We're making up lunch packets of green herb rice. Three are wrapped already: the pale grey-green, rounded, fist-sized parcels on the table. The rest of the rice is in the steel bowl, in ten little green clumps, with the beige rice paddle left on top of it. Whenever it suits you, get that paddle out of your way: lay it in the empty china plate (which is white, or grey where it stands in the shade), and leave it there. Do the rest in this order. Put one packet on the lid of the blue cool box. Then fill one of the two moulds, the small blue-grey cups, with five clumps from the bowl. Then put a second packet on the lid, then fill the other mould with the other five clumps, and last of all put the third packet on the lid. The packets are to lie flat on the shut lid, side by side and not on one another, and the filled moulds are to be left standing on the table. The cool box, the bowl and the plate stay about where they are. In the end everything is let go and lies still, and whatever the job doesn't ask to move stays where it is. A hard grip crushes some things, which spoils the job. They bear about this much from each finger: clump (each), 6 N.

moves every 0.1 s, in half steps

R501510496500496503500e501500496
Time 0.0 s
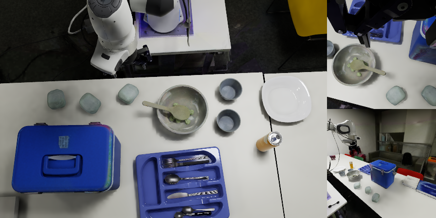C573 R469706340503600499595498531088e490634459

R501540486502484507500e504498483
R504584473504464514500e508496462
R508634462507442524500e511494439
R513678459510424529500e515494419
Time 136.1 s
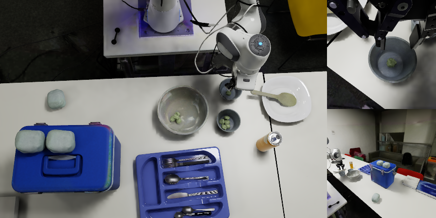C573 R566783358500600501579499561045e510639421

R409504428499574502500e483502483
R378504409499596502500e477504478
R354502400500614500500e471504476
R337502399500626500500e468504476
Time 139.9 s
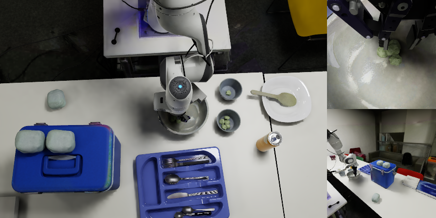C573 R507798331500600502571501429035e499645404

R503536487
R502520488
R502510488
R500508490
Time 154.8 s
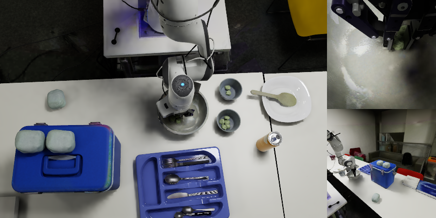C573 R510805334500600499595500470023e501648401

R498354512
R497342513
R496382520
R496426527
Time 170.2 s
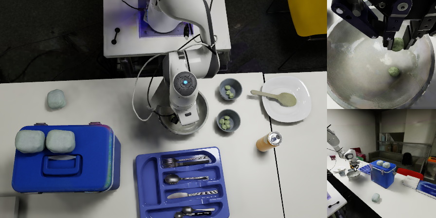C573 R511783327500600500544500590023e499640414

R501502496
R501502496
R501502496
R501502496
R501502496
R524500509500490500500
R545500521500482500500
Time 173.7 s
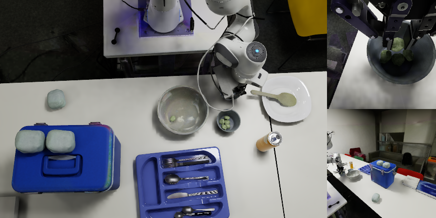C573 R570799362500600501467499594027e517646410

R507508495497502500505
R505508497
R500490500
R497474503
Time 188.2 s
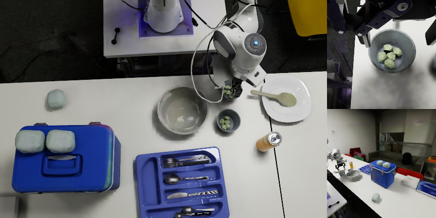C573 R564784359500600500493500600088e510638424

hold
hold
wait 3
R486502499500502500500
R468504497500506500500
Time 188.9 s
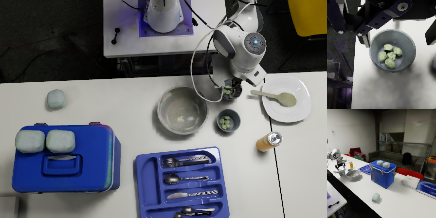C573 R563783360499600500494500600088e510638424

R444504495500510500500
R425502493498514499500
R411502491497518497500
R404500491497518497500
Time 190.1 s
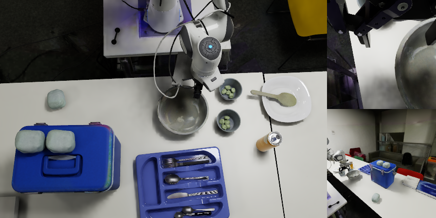C573 R528785359499600502518498598088e501635431

R414500488494518498500
R426500489494514498500
R425500487494514498500
R422500488494516498500
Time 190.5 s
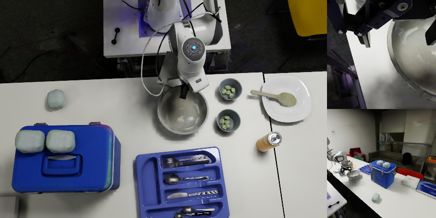C573 R516786358499600502526498597088e498634432

R412500487494518501500
R426500489494514501500
R422500488494514501500
R418500487494514501500
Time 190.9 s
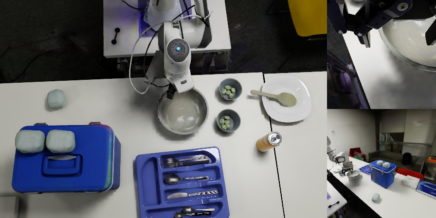C573 R506786358500600503534497594088e496634432

R405500486494516501500
R421500486494512501500
R418500487493514502500
R415502487493514502500
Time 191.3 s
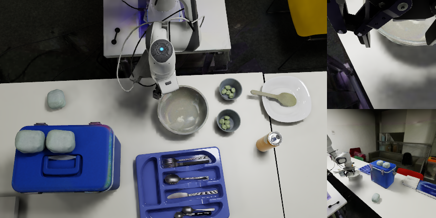C573 R493786357501600502542497591088e494634432

R405502486493516502500
R418504487495512503500
R416506485496514502500
R413506483497514503500
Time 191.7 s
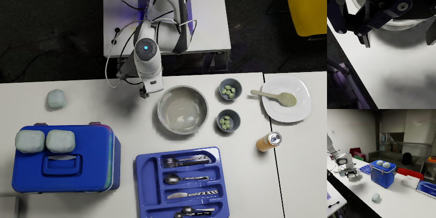C573 R483786358501600502549498587088e492634432

R400508480497516503500
R414510478497512503500
R410512477497514503500
R407514478497516503500
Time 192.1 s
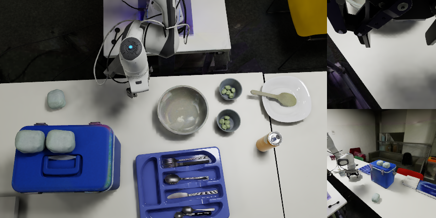C573 R470786357501600501556499583088e489635431

R397514477497518503500
R411512479499514504500
R407514478499514504500
R404514478500516503500
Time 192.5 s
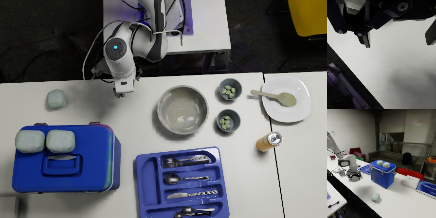C573 R458786356501600500563499578088e487636428

R393514479500518503500
R407514480500514503500
R405514484502514504500
R403516485503514503500
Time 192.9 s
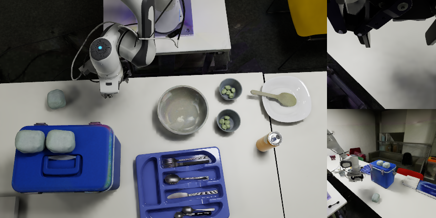C573 R446787355501600499569500572088e484637424

R393516485503518503500
R408514486503514503500
R403514485503514503500
R401516485503516503500
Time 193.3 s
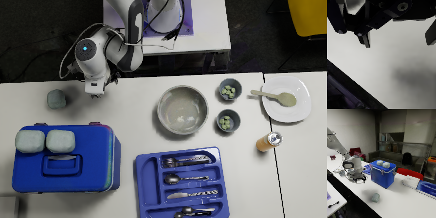C573 R434787354501600499575500566088e481639420

R391516485503518503500
R406516488504514501500
R404516488504514501500
R399518487504514501500
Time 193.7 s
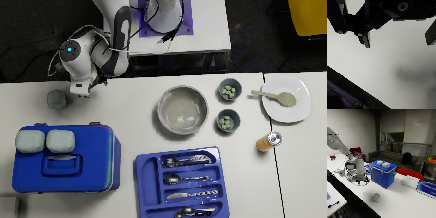C573 R422787354501600499580500559088e478641416

R389518486503516503500
R404518488503514503500
R401518488505514504500
R398520488506516502500
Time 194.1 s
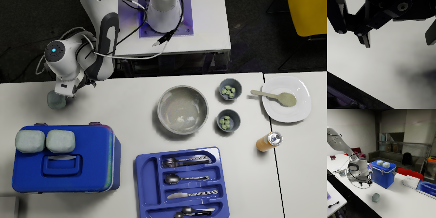C573 R410788353501600498585500553088e474644412

R389518486504518501500
R402520489503514503500
R400520490505514504500
R397522490505516504500
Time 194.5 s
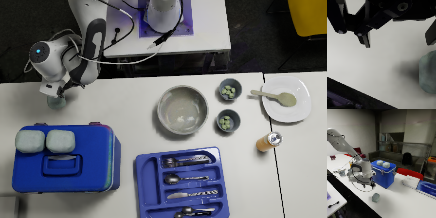C573 R398788352501600498589500546088e469648408

R395520489506516502500
R402520489504516501500
R412522490506514502500
R424522492505512504500
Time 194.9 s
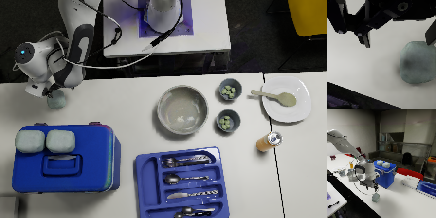C573 R388788352501600498592500540088e465651405

R434522492505510504500
R444520493506510502500
R450520495506508502500
R454518496506508502500
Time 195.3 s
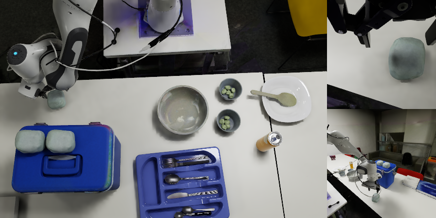C573 R382789351501600498593500537088e462654403

R457518496505508504500
R459518497505510504500
R459518497503510503500
R463518498504508501500
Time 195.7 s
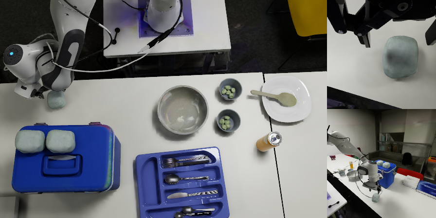C573 R378789351501600498594500535088e461656402

R470516499506506502500
R476516498506506502500
R480516496505504504500
R481516498505504504500
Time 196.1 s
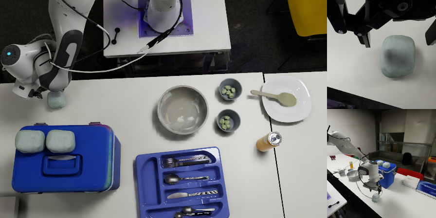C573 R377789350501600498594499535088e460656401

R483516499505504504500
R483516499505504504500
R486512501505504504500
R490506500
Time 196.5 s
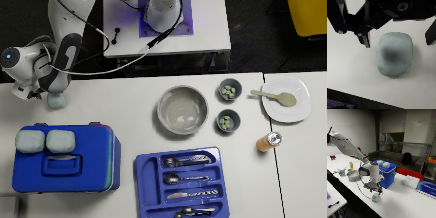C573 R375791350501600499595500532088e459658400

R494502501
hold
R502496501
R503496503
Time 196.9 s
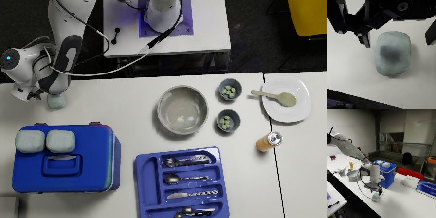C573 R375791350500600500595500532088e459659399

R503496503
R503496503
R503498503
R503498503
R503498503
R503498503
R504528501498504499500
R507558501498510499500
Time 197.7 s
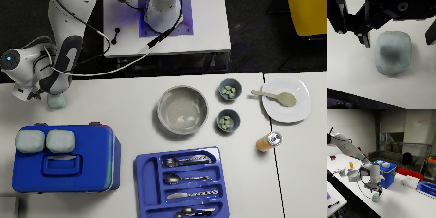C573 R375792351500600501595500532088e459659398

R506558499498510499500
R504578495498508499500
R499592492496506499500
R496576489496504499500
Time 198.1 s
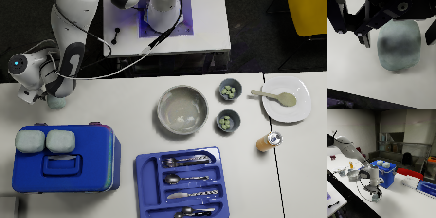C573 R376801352499600502596500529088e458663396

R493554489496504499500
R492530488494502498500
R490520484494502498500
R491518482493502496500
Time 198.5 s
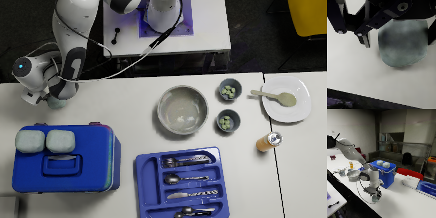C573 R376805352499600503596500529088e456665394

R491518485493502496460
R491516485494502498460
R493514486494502498460
R497516487495500496460
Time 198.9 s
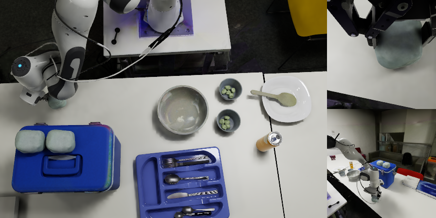C573 R376805352498600502596501528065e456665394

R499520489495500496460
R499520489495500496460
R502504491495500496460
R505488494495500496460
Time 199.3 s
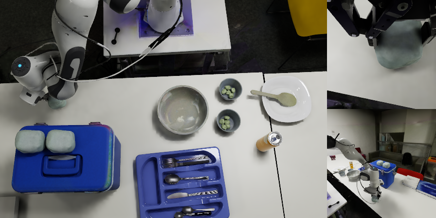C573 R376805352498600502596501528065e456665395

R505448494
R505406494
R502376494
R503362497
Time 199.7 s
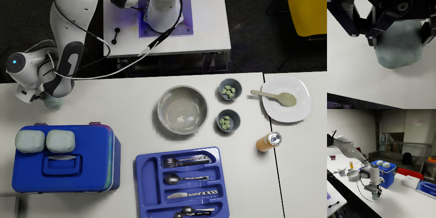C573 R374795350498600500596502528065e458661397

R507394501
R512436505
R515472507
R514492511
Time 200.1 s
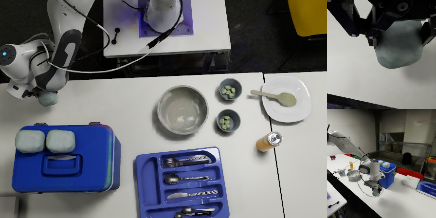C573 R374785349499600498596502528065e461656401

R514498511
R511494509
R508492506
R505492504
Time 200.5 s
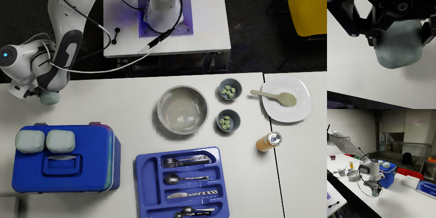C573 R375786350500600500596500528065e461656401

R503492503
R502494501
R502496501
hold
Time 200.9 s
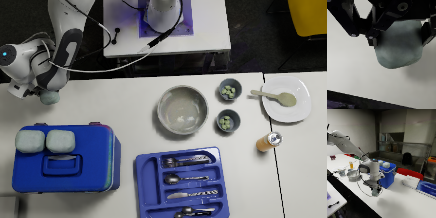C573 R375785350500600500596500528065e461655401

hold
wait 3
R516478493500514500490
R534454487500528500490
R555428481500542500490
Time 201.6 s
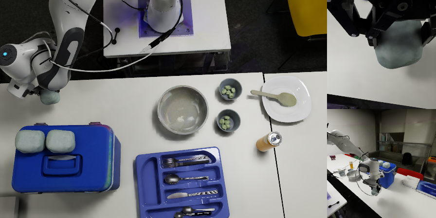C573 R377782349500600501598500520065e463654402

R569410476500548500490
R576402477498554499490
R577402478497556500490
R576404480497556500490
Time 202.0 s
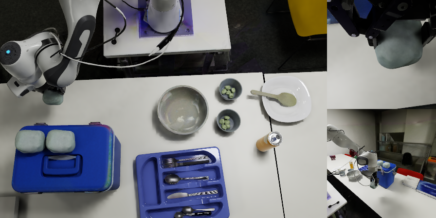C573 R387768345500600501600500494065e472647408

R575406479498556499490
R574408476498556499490
R571408473498558499490
R571408470499558502490
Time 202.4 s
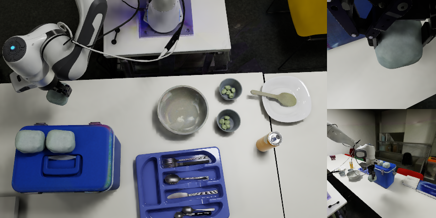C573 R398755341500600501594500465065e478641416

R571408468499558502490
R572410463499556502490
R570410459497556500490
R567412454497556500490
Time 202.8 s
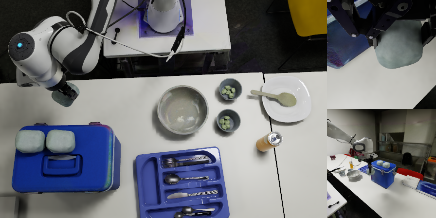C573 R410742336500600501580500440065e481637423

R563410448499556502490
R561412439500556500490
R562416432500556500490
R557426425502554501490
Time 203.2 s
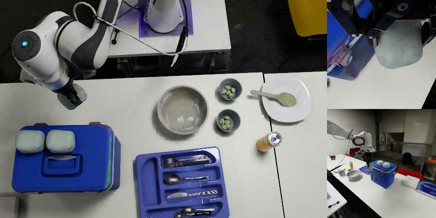C573 R420730329501600500559499420065e483636427

R551434420502552501490
R536452431502540501490
R530464423503540503490
R529474412503542503490
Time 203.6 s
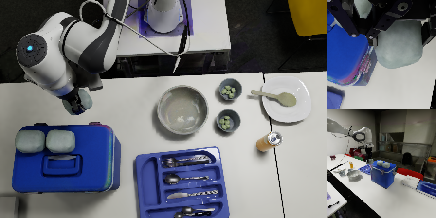C573 R427722321500600499540499408065e485637425

R524482414502536501490
R527490401500538500490
R531494393501540498490
R526498402501536498490
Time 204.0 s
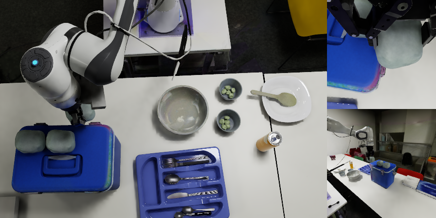C573 R431719311499600500521500402065e486639418

R530506395501534498490
R532516389501534498490
R527518401500526497490
R525542409500516497490
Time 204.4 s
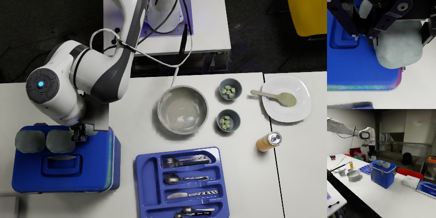C573 R435720301499600500505500400065e487643409

R522564420501508496490
R518558437
R511570449
R506578458
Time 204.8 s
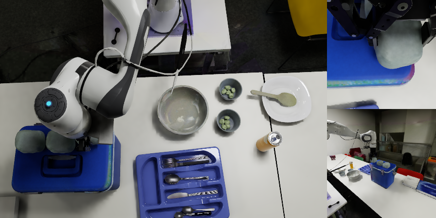C573 R437728296499600502502502400065e488647402

R504562464
R504546467494500498490
R506528471494500498490
R507516472493498496490
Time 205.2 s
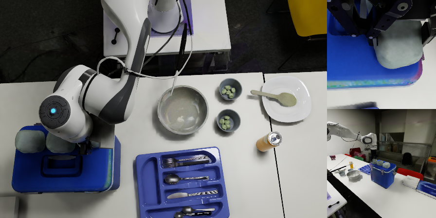C573 R436733295498600503502503400065e488648400

R509514474494498495490
R510514475494498495490
R507516479495498496523
R501516486497498497523
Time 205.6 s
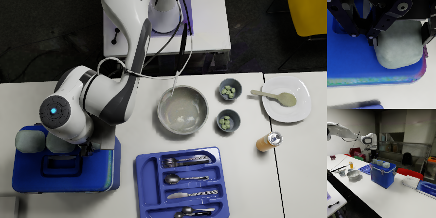C573 R437733293500600501502501400068e488648400

R500514487498498499523
R499512492500498500516
R498506496500498500507
hold
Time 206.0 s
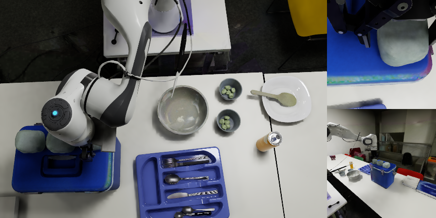C573 R437735292500600500502500400088e488649399

R497482503
R499466507
R501430508
R503400513
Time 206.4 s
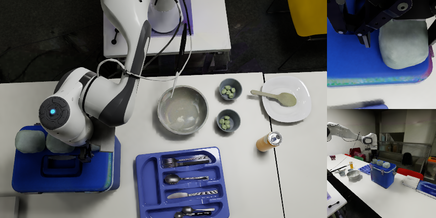C573 R437733291500600499502499400088e488649399

R503384513
R500382510
R495418512
R495454512506500502500
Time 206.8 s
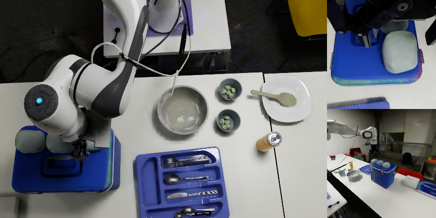C573 R438716290501600497503497400088e487648401

R496484515509500502500
R496496515509500502500
R496498515507500504500
R492498509505500504500
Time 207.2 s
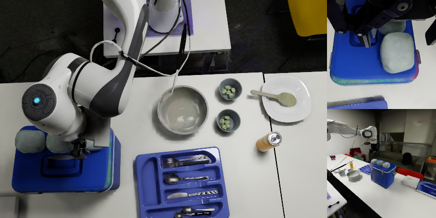C573 R438715291501600499503499400088e487648401

R492498506
R496498505
hold
hold
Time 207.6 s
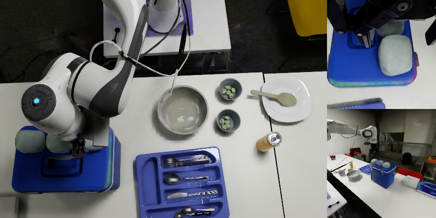C573 R437715292500600500503500400088e487648401

hold
hold
hold
hold
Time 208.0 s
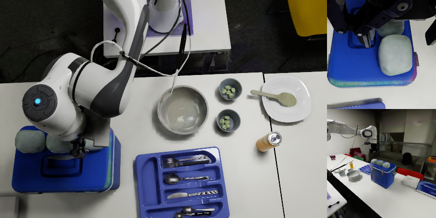C573 R437715292500600500503500400088e487648401

hold
hold
hold
hold
